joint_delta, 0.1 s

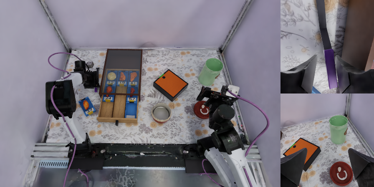R joints 17 18 32 -17 30 7, 226 -318 291, 98 -22 -3, -22 -97 -10, 87. L joints 6 109 65 -18 13 -2, 411 317 33, 49 -16 -85, 3 -98 20, 40. Camera -174 -3 966, 49 3 -87, 1 -100 -2

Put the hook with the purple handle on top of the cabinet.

L501501501494502498499
